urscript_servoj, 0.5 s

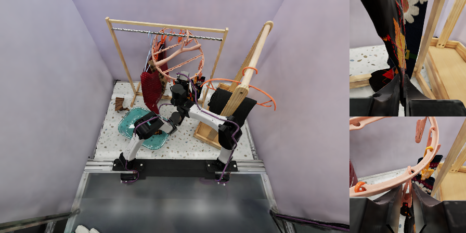R joints 47 104 85 20 68 -5, 435 -67 334, 94 -35 0, -35 -93 7, 15. L joints -51 130 64 77 -22 -5, 414 -102 146, 87 -46 18, -49 -86 17, 5. Camera -169 8 973, 49 0 -87, 1 -100 1
servoj([0.8181, 1.8103, 1.4847, 0.3439, 1.1792, -0.0894]) # right
rq_move(212) # right
servoj([-0.8877, 2.2640, 1.1103, 1.3520, -0.3879, -0.0827]) # left
rq_move(239) # left

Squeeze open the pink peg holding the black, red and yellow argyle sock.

servoj([0.8187, 1.8120, 1.4811, 0.3365, 1.1709, -0.0880]) # right
rq_move(255) # right
servoj([-0.8861, 2.2411, 1.1208, 1.3983, -0.4025, -0.0838]) # left
rq_move(255) # left
